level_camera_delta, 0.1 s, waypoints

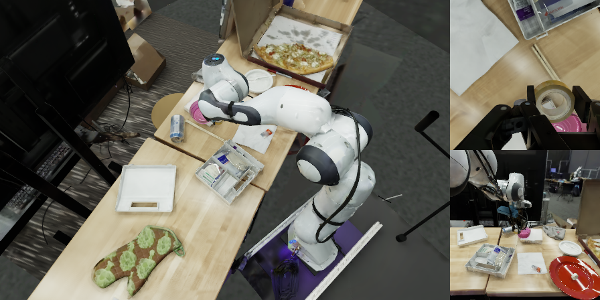R -26 1026 681, 3 100 -3, -92 2 -40, 44. Camera 1169, 0 89 46, 100 0 0

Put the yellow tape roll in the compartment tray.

R500520370503477503460
